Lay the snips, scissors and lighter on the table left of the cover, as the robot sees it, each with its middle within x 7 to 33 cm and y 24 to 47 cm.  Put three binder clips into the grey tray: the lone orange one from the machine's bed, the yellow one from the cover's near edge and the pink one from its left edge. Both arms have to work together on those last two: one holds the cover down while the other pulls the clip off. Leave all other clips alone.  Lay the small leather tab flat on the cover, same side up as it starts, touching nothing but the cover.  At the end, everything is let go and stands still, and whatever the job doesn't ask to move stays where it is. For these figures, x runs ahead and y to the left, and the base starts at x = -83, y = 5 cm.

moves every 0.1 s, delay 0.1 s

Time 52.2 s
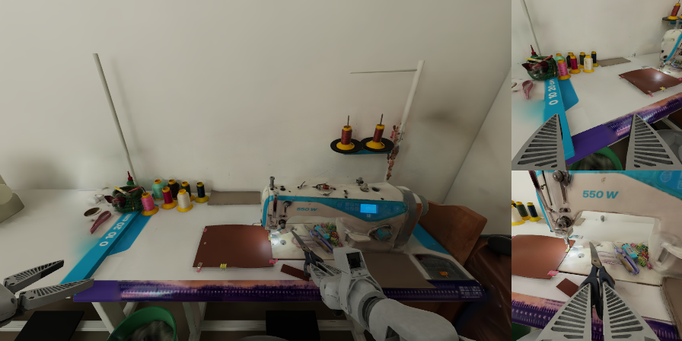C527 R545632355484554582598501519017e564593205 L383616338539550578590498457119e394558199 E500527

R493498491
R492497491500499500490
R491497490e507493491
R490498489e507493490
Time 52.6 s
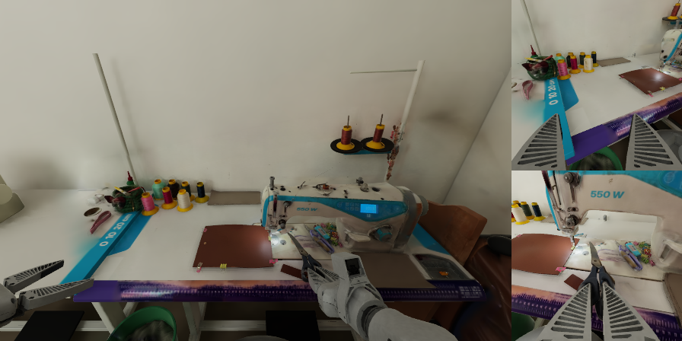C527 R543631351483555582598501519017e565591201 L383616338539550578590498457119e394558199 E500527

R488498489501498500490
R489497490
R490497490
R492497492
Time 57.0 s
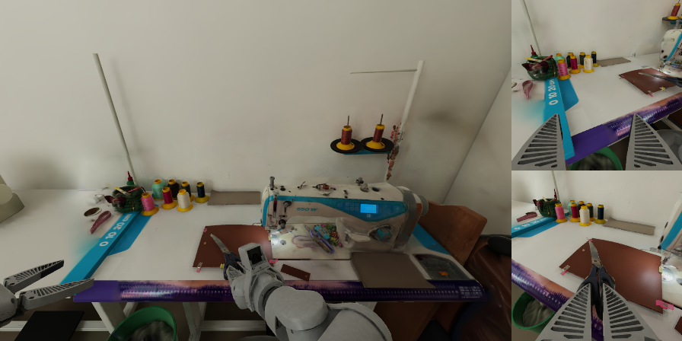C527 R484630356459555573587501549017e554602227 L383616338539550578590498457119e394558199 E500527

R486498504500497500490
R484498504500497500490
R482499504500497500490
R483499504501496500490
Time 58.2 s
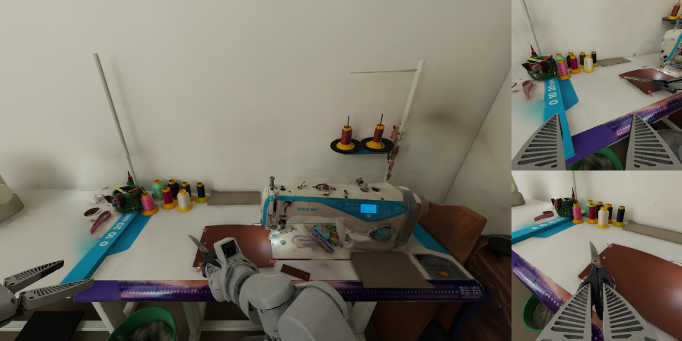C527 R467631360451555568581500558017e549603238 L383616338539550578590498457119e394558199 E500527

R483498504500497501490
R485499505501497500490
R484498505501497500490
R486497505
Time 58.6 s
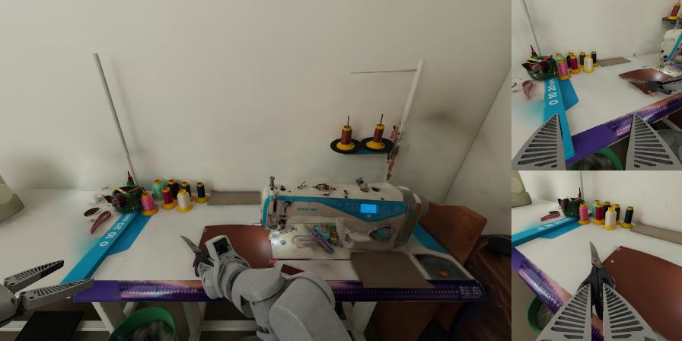C527 R461632361448555566579501561017e548603242 L383616338539550578590498457119e394558199 E500527

R484497503501497501490
R483497503501496501490
R482497503501496500490
R482497504501496500490
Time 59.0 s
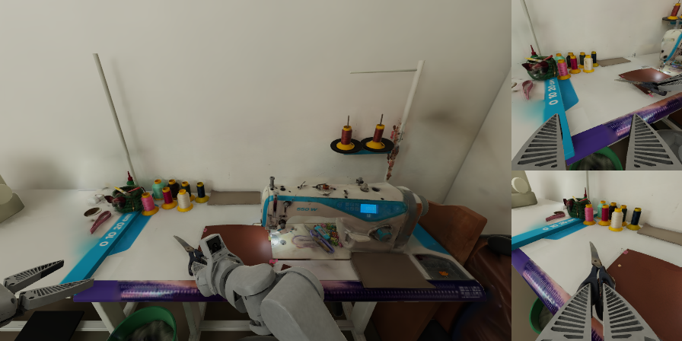C527 R456632362446555564576501564017e547603246 L383616338539550578590498457119e394558199 E500527

R482498504500496501490
R482498504501497501490
R482497503501497501490
R485497503501497500490e499499514
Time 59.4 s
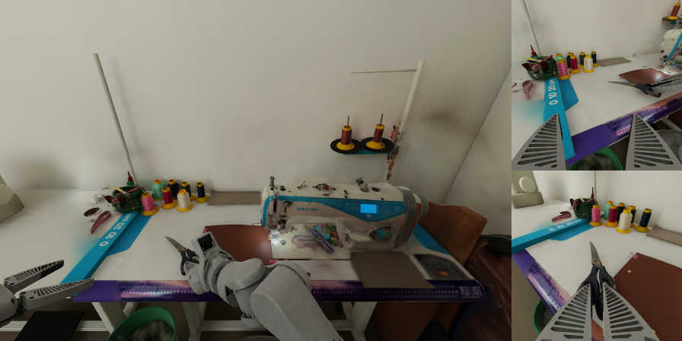C527 R449633362443555561574501568017e545603250 L383616338539550578590498457119e394558199 E500527

R485497504501497500490e500499515
R486497506501497500490
R485498505501497500490
R482497503501496501490
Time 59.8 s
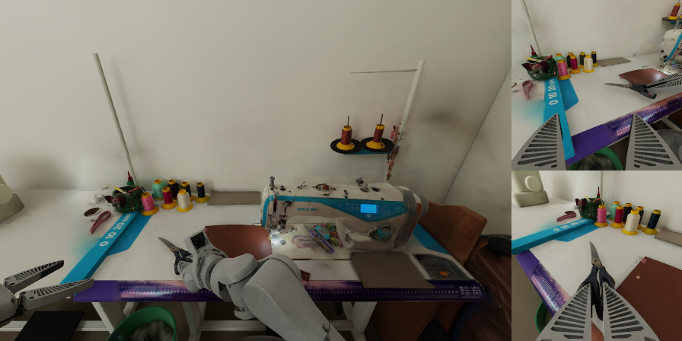C527 R444633364441555559571501570017e544602255 L383616338539550578590498457119e394558199 E500527

R482497503501496501490
R483497504501497501490
R485497503501497501490
R485499502500497500490
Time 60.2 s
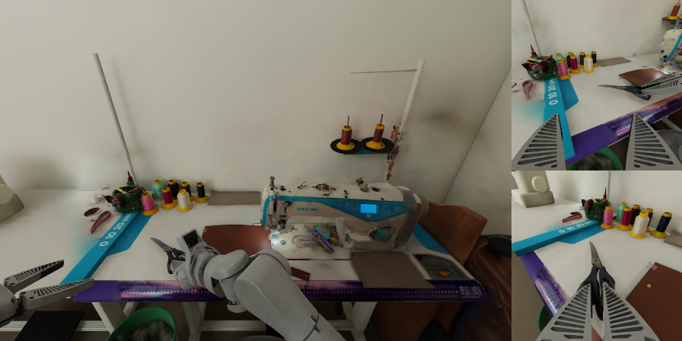C527 R438633364438555557568501573017e543601258 L383616338539550578590498457119e394558199 E500527

R485501502500497500490
R483502502501496501490
R483502503501496501490
R489501503
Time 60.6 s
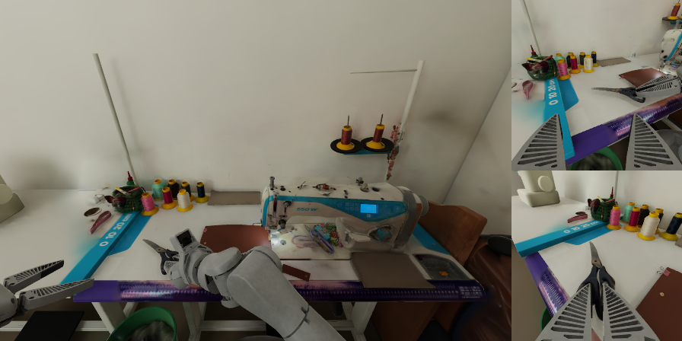C527 R433635365436555554565501576017e541600261 L383616338539550578590498457119e394558199 E500527

R492503502
R493507501
R493509501
R495506501501499500490
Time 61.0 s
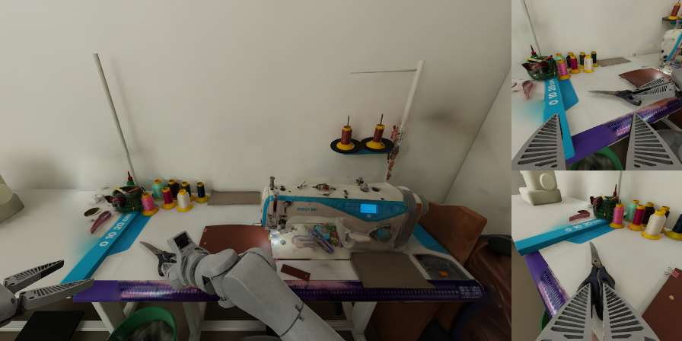C527 R431638365435555553564501577017e541600262 L383616338539550578590498457119e394558199 E500527

R497505501e505500505
R499506502e505501504
R501506503
R500502502
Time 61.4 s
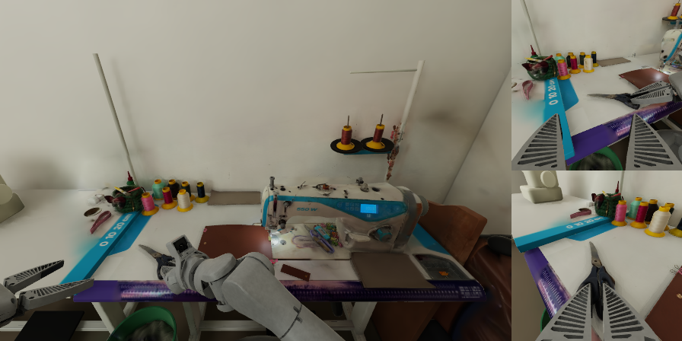C527 R430641365435555553564501577017e542600263 L383616338539550578590498457119e394558199 E500527

hold
R500500501500499500514
R500500501500499500507
R500500502501500500506
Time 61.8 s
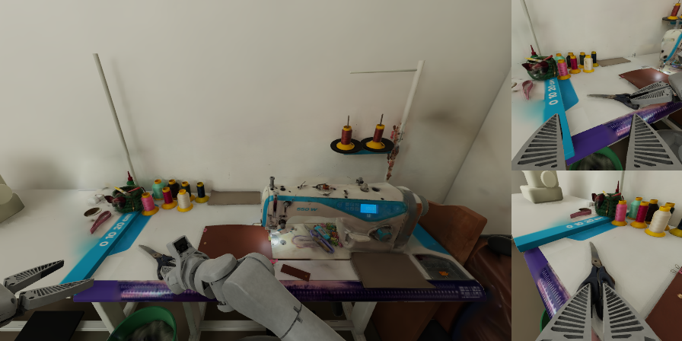C527 R430641365435554553563501577023e542600263 L383616338539550578590498457119e394558199 E500527

hold
hold
hold
R500495500
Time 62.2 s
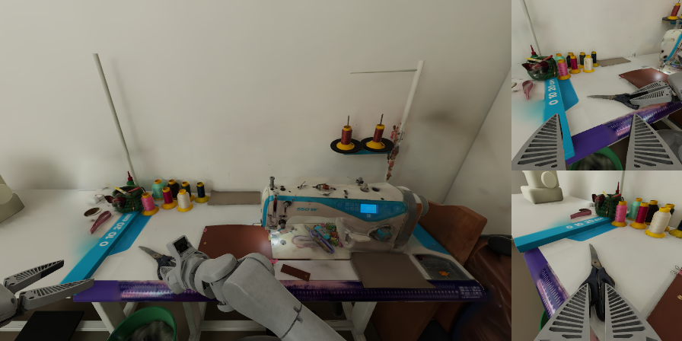C527 R430641366435554553563501577023e542600263 L383616338539550578590498457119e394558199 E500527

R500489500
R500484500
R500483502
R500482501
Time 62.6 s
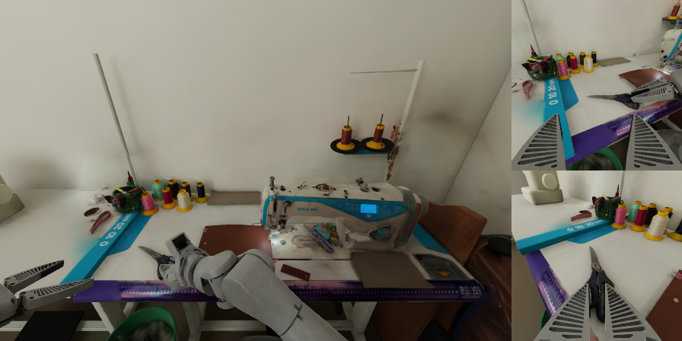C527 R430636366435554553564500577023e542600264 L383616338539550578590498457119e394558199 E500527

R499488500
R499495500
hold
hold
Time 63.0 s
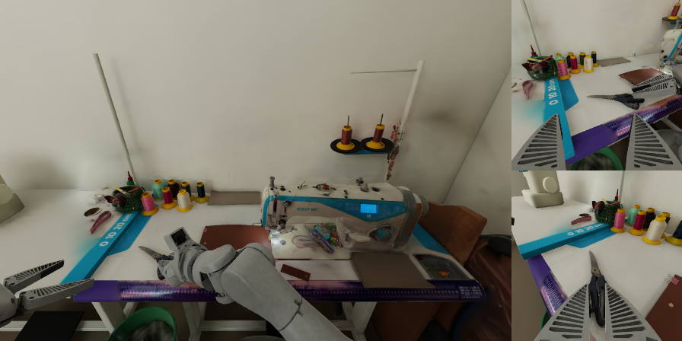C527 R430634366435554553564500577023e541600264 L383616338539550578590498457119e394558199 E500527

R506498501499501500491
R512498502499502500491
R515499502500503500500
R515502500
R516502500500503500500
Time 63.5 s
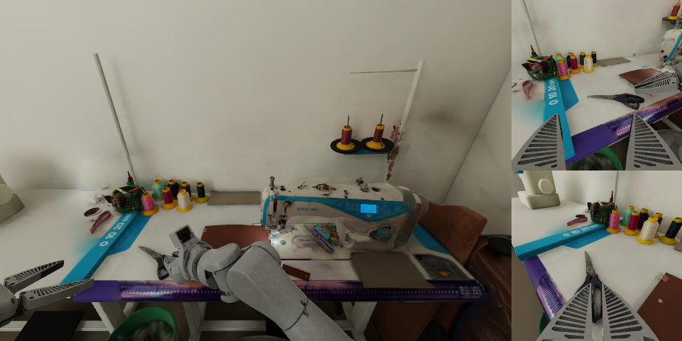C527 R435632367436554556566500575014e542600263 L383616338539550578590498457119e394558199 E500527

R516502501500503500500
R516502500499503500500
R517502501500503500500
R516501501500503500500
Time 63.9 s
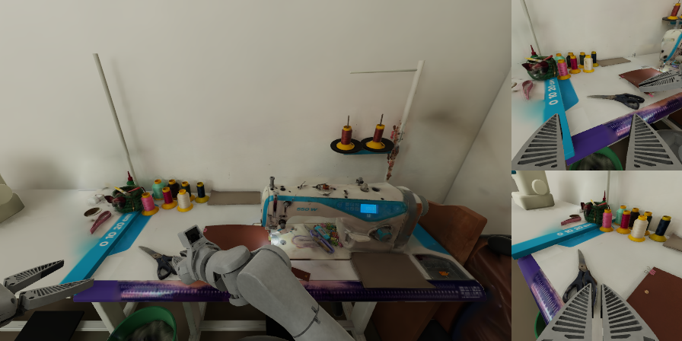C527 R441632367439553558569500572014e545602260 L383616338539550578590498457119e394558199 E500527

R516501502500503500500
R516500502500503500500
R517502501500503500500
R517502501500503500500
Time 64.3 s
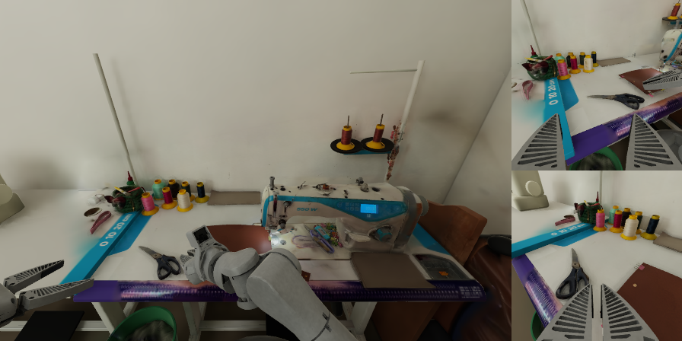C527 R446632368440553561571501570014e547602257 L383616338539550578590498457119e394558199 E500527

R517501502500503500500
R516501502500503500500
R516502501500503499500
R516502501500503499500e509502497
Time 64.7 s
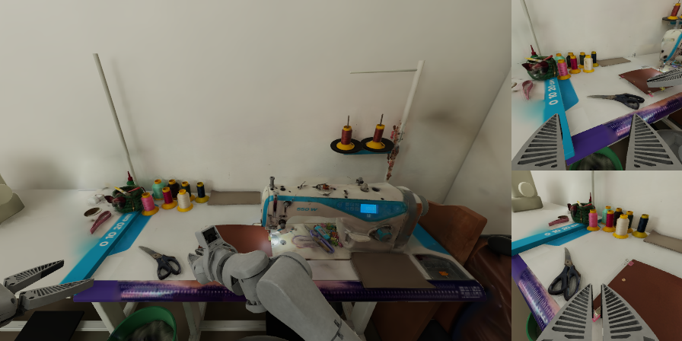C527 R452631369443552563574500567014e550603255 L383616338539550578590498457119e394558199 E500527

R517501502500503500500e510502498
R517500502500503500500
R515499502500503500500
R514500501500503500500
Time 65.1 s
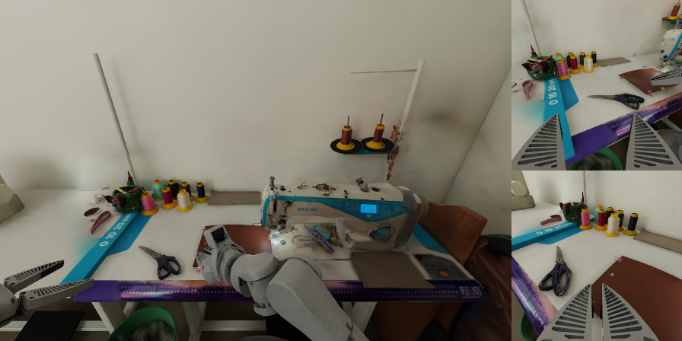C527 R459631370446552566577500563014e553604253 L383616338539550578590498457119e394558199 E500527

R516501500500503500500
R516501500500503500500
R515501501500503500500
R515501501500503500500
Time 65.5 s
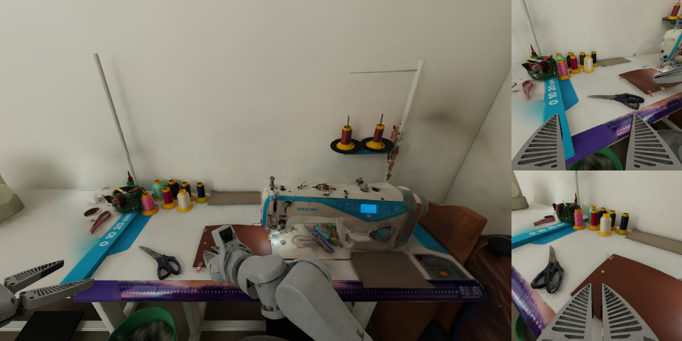C527 R465631371448552568579500561014e554604251 L383616338539550578590498457119e394558199 E500527

R516500501500503501500
R516500501500503501500
R515500501500503500500e509501497
R514500501500503500500e509501498
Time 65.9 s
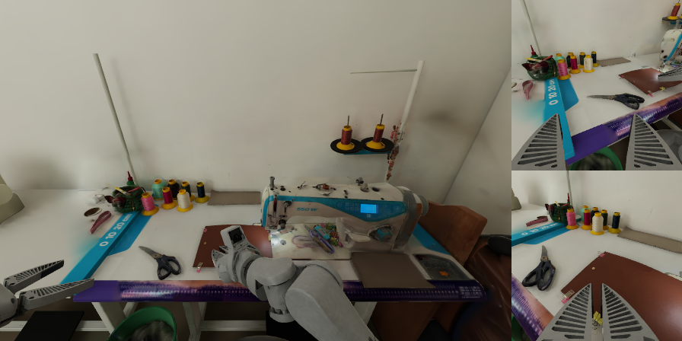C527 R471631371451552570582500557014e556604249 L383616338539550578590498457119e394558199 E500527

R515498503
R515498502500503501500
R514499501500503501500
R513500500500503501500
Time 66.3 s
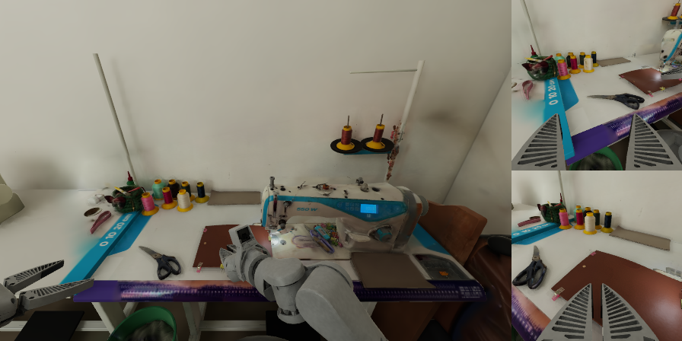C527 R478630372454551573584500554014e559604247 L383616338539550578590498457119e394558199 E500527

R514499501500503500500
R515500501500503500500
R515501501500503500500
R515501500
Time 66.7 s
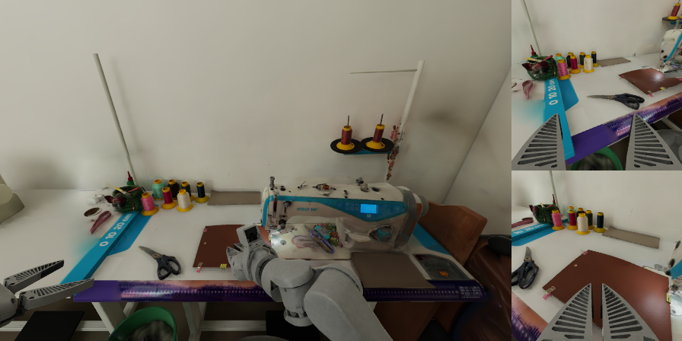C527 R483630373457551574586499551014e561605245 L383616338539550578590498457119e394558199 E500527

R515499501500503501500e510500495
R514499501500503501500
R514499502
R514500501501502501500
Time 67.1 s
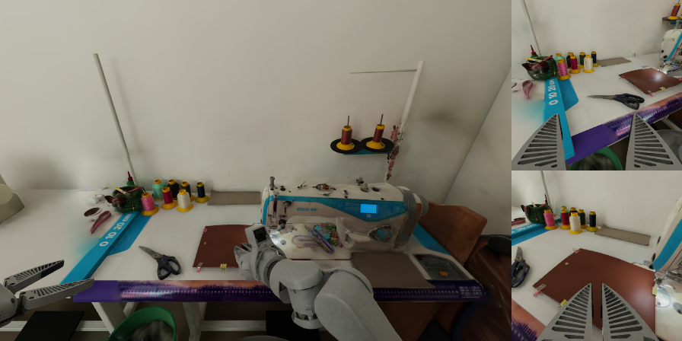C527 R489630374460551576588499547014e563604244 L383616338539550578590498457119e394558199 E500527

R513500501501503501500
R514501500500503500500
R516499502500503500500
R516500502500503500500
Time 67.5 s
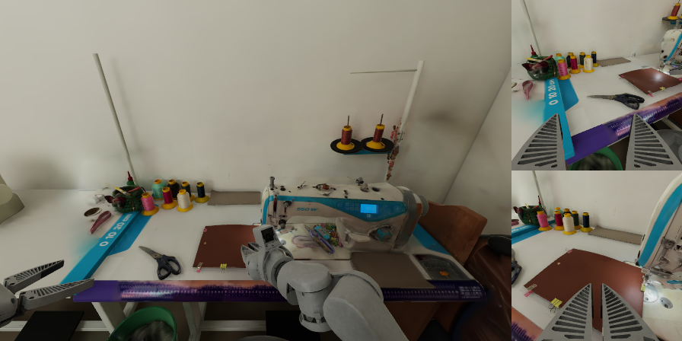C527 R495629375462550578590500544014e565604241 L383616338539550578590498457119e394558199 E500527

R515501500500503500500
R515501500500503501500
R514500501500503501500
R513500501500502500500
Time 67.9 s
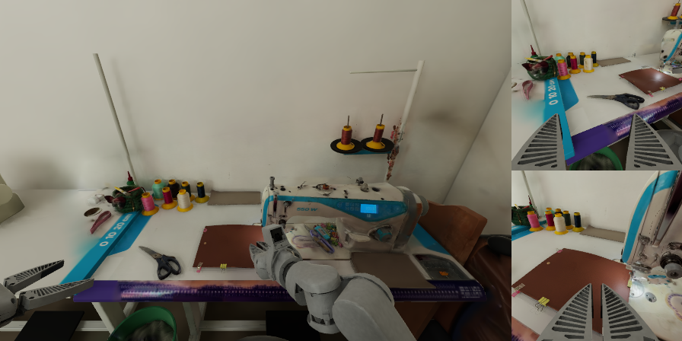C527 R501630375465550580592500540014e566604239 L383616338539550578590498457119e394558199 E500527

R513500501500503500500
R514501501500503501500
R514500501500503501500e507499494
R514500500501502501500
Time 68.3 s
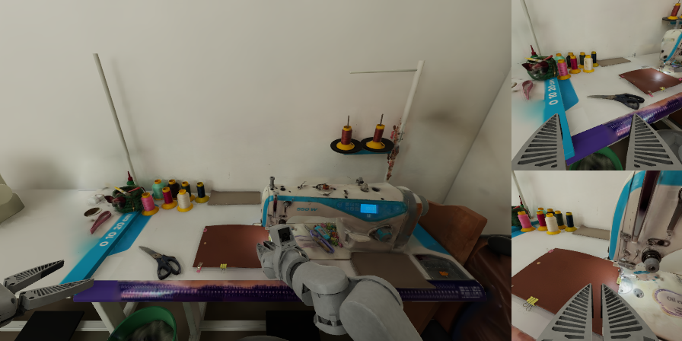C527 R507630376468549581593500536014e567604237 L383616338539550578590498457119e394558199 E500527

R515500501501503500500
R514501501
R514500502500503501500
R513501501500503501500
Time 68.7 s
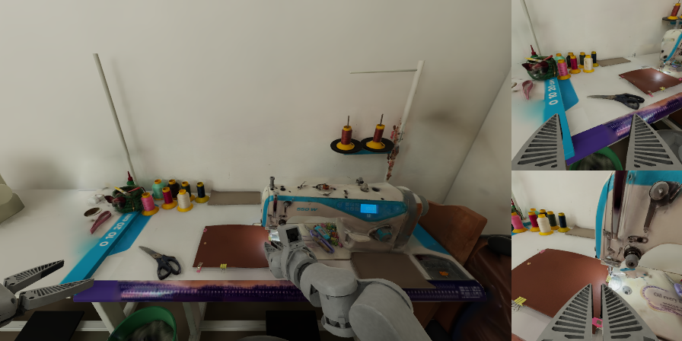C527 R514630377472549583595499533014e570603236 L383616338539550578590498457119e394558199 E500527

R512501500
R514500501500503501500
R513500501500503501500
R513500501500503501500
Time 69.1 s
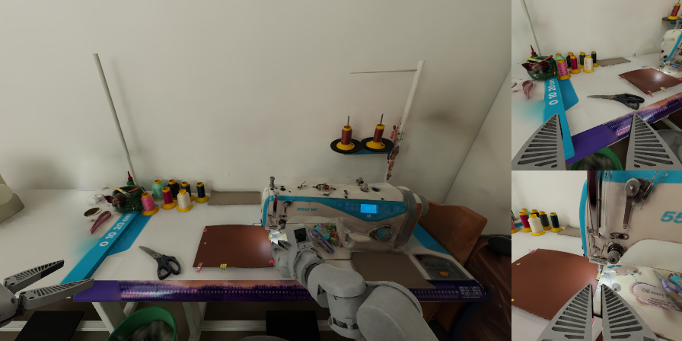C527 R519630378475548584596500529014e571603234 L383616338539550578590498457119e394558199 E500527

R514500501501503501500
R514500501501503501500
R514501501
R514501501500502500500
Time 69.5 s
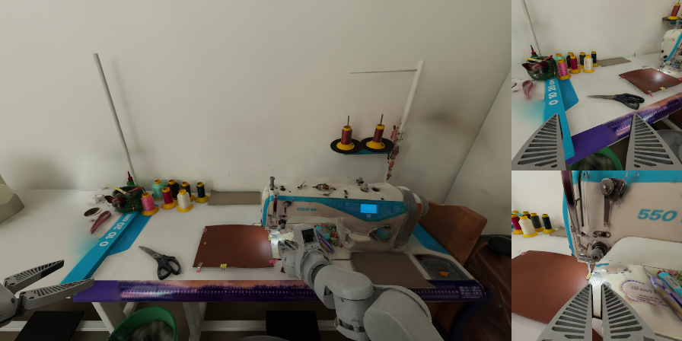C527 R525630378478548585597500525014e571602232 L383616338539550578590498457119e394558199 E500527

R513500501500503500500e498499495
R513500501500503501500
R515500502500503501500
R514500501501503500500
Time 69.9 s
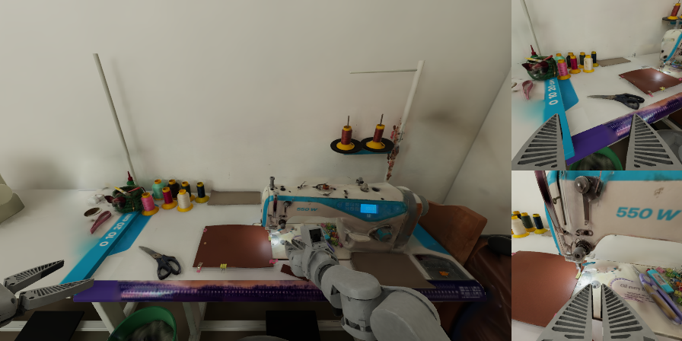C527 R532631379482548586598500521014e572602230 L383616338539550578590498457119e394558199 E500527

R512500501501503501500
R515501502500503500500
R516502502500503500500
R514502501
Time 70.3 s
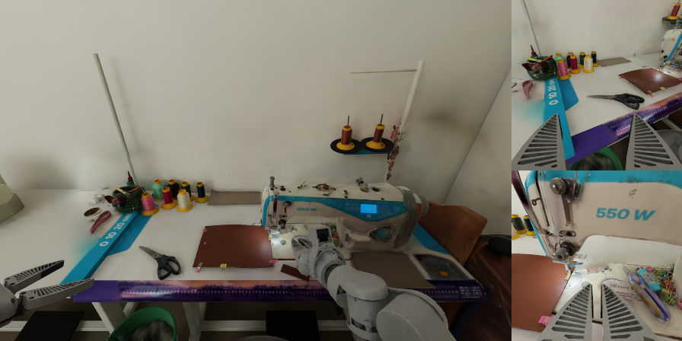C527 R537630380485547587598500517014e572602229 L383616338539550578590498457119e394558199 E500527

R514502500500503501500
R513502501500503501500
R514502501500503501500
R514501501500503501500
